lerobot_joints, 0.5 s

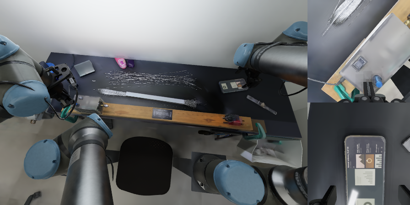R joints -95 -104 -118 -48 92 69, 479 -481 65, 0 0 -100, -97 -26 0, 87. L joints -46 -46 -146 -77 91 92, 229 344 141, 0 0 -100, -75 -67 0, 0. Camera 49 -38 671, 38 3 -93, 10 -99 1
{"right_j1.pos": -95.5, "right_j2.pos": -103.9, "right_j3.pos": -118.2, "right_j4.pos": -47.5, "right_j5.pos": 91.6, "right_j6.pos": 69.3, "right_grip.pos": 100, "left_j1.pos": -46.3, "left_j2.pos": -46.4, "left_j3.pos": -145.5, "left_j4.pos": -77.3, "left_j5.pos": 91.1, "left_j6.pos": 91.7, "left_grip.pos": 0}

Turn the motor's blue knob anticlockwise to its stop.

{"right_j1.pos": -95.5, "right_j2.pos": -103.9, "right_j3.pos": -118.2, "right_j4.pos": -47.5, "right_j5.pos": 91.6, "right_j6.pos": 69.3, "right_grip.pos": 100, "left_j1.pos": -46.5, "left_j2.pos": -47.1, "left_j3.pos": -141.3, "left_j4.pos": -80.8, "left_j5.pos": 91.2, "left_j6.pos": 91.5, "left_grip.pos": 46}
